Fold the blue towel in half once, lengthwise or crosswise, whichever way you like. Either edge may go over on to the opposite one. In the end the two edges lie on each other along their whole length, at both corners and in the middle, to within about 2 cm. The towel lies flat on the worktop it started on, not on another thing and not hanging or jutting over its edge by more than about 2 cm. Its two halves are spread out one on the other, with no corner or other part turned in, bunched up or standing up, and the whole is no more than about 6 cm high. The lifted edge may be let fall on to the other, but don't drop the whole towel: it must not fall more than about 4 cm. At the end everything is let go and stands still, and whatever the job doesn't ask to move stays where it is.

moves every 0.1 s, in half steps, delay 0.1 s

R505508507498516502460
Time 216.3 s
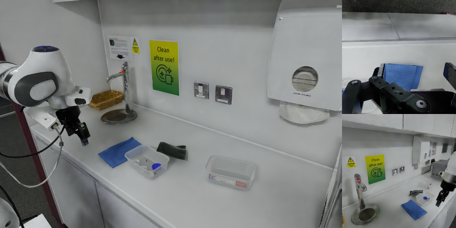C525 R414609425499598520422487561086e364528305

R508518515497532504460
R513524522495546503460
R516530527495554505460
R518530531495556505464
R520528533495558507474
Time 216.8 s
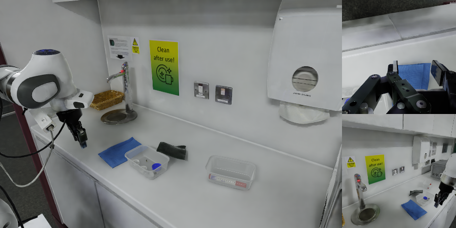C525 R415613427501598518436487576049e363526309

R519524535495558507484
R519522539495558507493
R516522541495558507500
R516522541495558507500
R516522541497558508500
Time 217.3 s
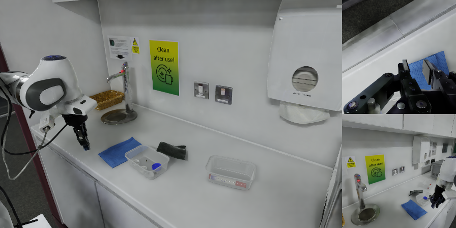C525 R418619430504599514467489594028e363523318

R516522541497558508500
R516522541497558510500
R516524541497558510500
R516524543497558510500
R516524543495558509500
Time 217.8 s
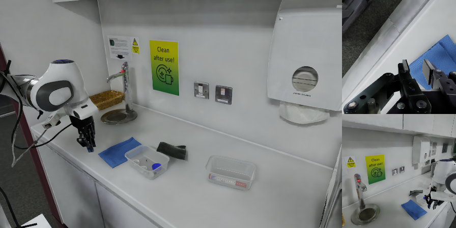C525 R421624435505599509502491600028e365521328

R516524543495556509500
R516524541495556507500
R518524541495556507500
R521524539495558505500
R518516533495540503500
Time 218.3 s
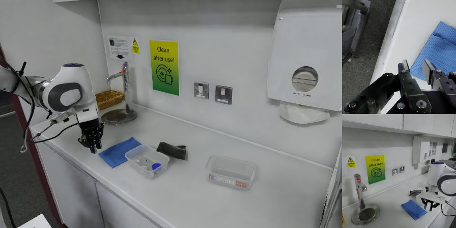C525 R422629440503600505537494593028e369519338

R516514531495538503500
R516514529495536503500
R516512527495534503500
R513508522498524502500
R513508522498524502500
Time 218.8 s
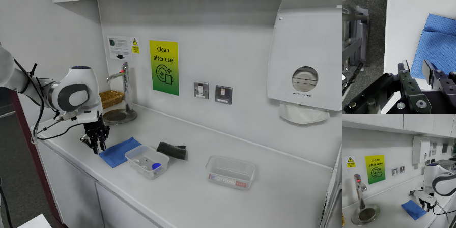C525 R424633443501600502557498582028e374518344

R513508522498524502500
R513508524496528501500
R513510524496528501500
R511506522498522502500
R510502518498514502500
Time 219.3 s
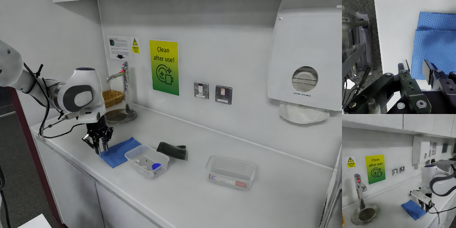C525 R425635445500600500569500572028e378518347

R508498513500508500500
R508496511
R507496511
R507496511
R505496509
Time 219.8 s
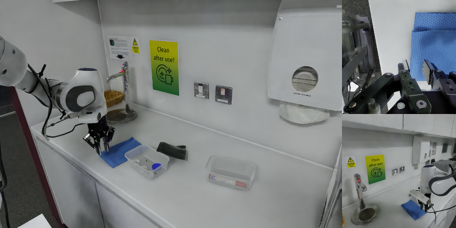C525 R426635446499600500572500570028e380518349

R503498507
hold
hold
hold
hold
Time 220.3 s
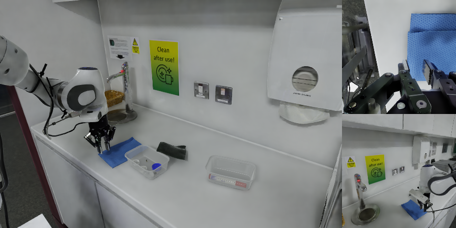C525 R426635447500600501572500569028e381518350

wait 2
R494516497500498500500
R487532494500496500500
R487546494
R491552495
R495550493
R499538494
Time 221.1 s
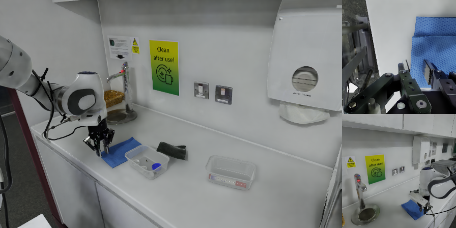C525 R425640447499600500571500570028e383518351

R501532494
R501526494
R501526494
R501524494
R501524492
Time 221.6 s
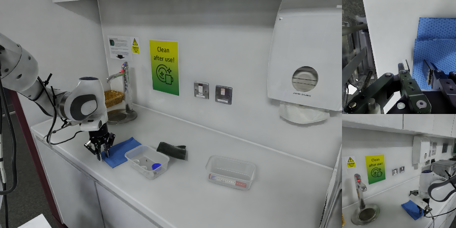C525 R424644448499600500571501570028e386519353

R501524492
R501520492
R501518492
R501516492500500500472
R501516492500500500472
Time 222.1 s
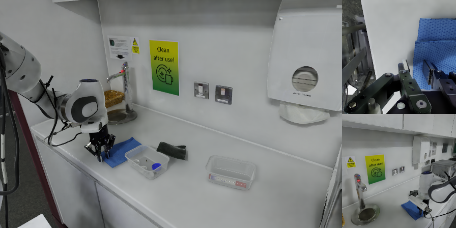C525 R425646448499600500571500570025e388519354

R499516490500500500476
R496518487498500500485
R496516487498500500491
R496514487498500500491
R496514487498500502491
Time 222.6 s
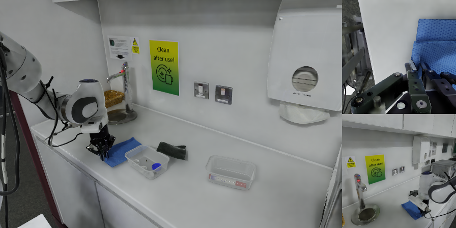C525 R425646448500600501571499570009e388519354

R496512487
R496512487
R496512487
R496512487
R496510487
R496510487
R496510487
R496510487
R496510487
R496510487
R496476487
R496442487
R493396491
R492354497
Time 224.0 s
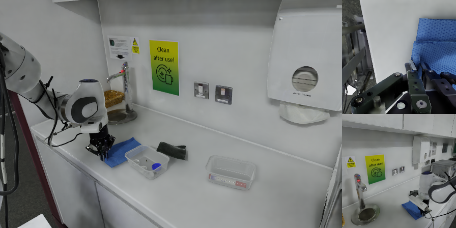C525 R425645447500600500572501570009e386519353

R493320507
R490352511504496499491
R486348510506496499491
R484354510506494503491
R484346512505494505491
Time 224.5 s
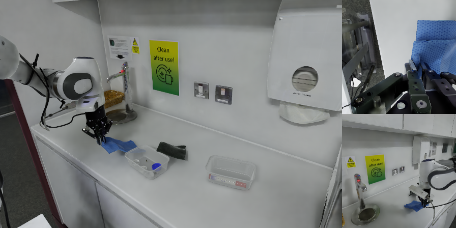C525 R426624447501600498573500568009e376518347

R486376512505494505491
R484414512505494505491
R481448507503494505491
R481464505503492507491
R483468506503494507491
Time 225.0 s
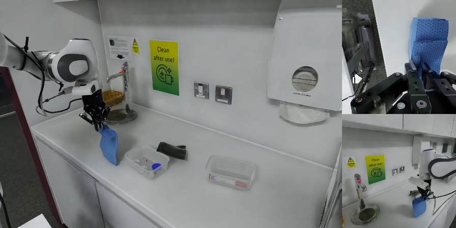C525 R426611448502600498573500568009e373519344

R483466508505494505491
R485470506505494505491
R490476503
R494486499
R498496498
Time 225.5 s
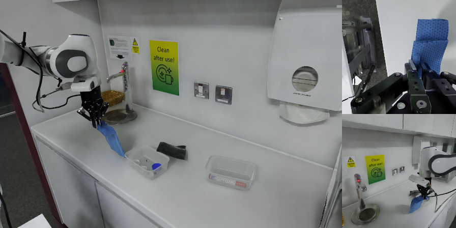C525 R424607449499600500571500570009e372519343

hold
R502504498
R502506498
R502506498
R502506500
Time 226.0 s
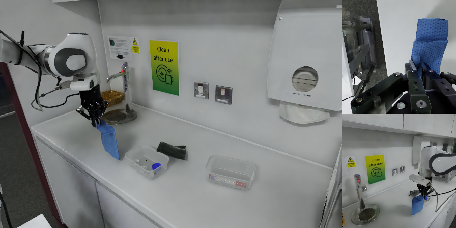C525 R424606449499600501571500570009e371519342

R500506500
R502506500
R502504500
hold
hold
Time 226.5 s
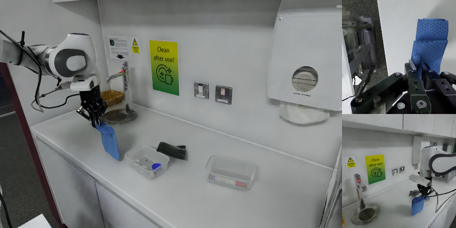C525 R424607448499600500571500570009e371519342

hold
hold
hold
R523506523
R542514544
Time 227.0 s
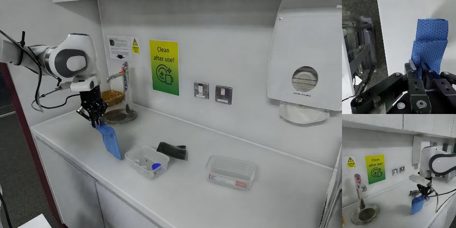C525 R424607448499600500571501570009e372519343

R542512542
R555516556
R561516565
R557514565
R561518571
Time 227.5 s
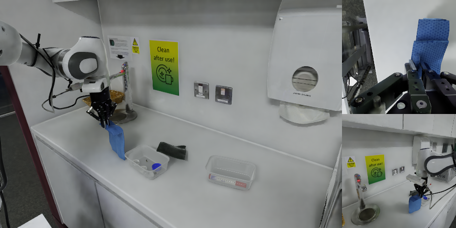C525 R431610455499600501570500571009e381518348

R562520575
R551516568
R549530566
R549544566
R540542556
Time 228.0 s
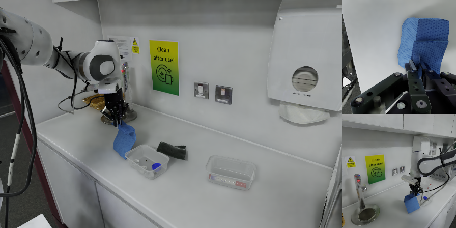C525 R441615464499600500570501571009e395520357

R533550551
R526550544
R521546539
R517540537
R512524530
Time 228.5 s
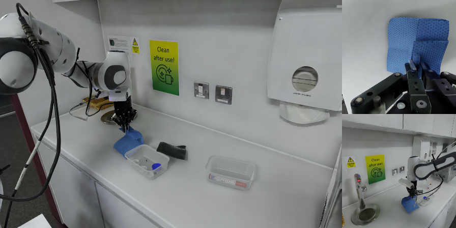C525 R447626469498600500570502571009e406523363

R509518523
R509514520499504494491
R508514517499504494491
R508514517501504494491
R508514517
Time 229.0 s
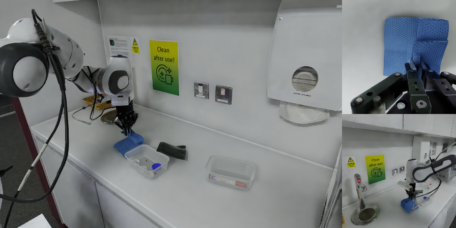C525 R448631471497600500570502571009e410525365

R508514515
R508516513
R507510511
R505506511499502494491
R503500508499502494491
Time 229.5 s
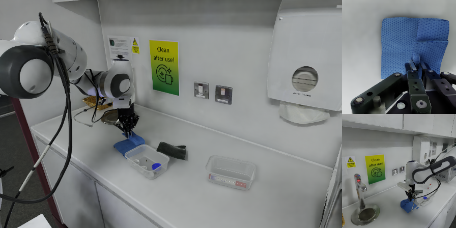C525 R448634472497600500570502571009e412526366

R503498508499504494491
R505496509501504494491
R505496509501504494491
R505496509
R503496507
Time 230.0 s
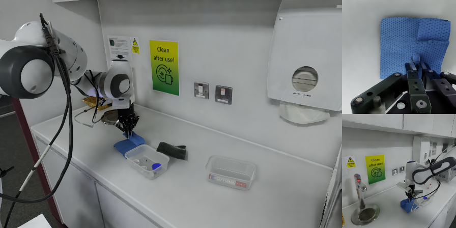C525 R448634472499600500571501570009e412526367

R501496504
hold
hold
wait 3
R484508484
R468516469
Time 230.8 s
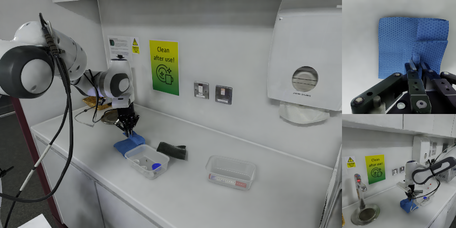C525 R449633473500600500572500570009e411526367

R450526451
R435532434
R431532428
R434530424
R449522434
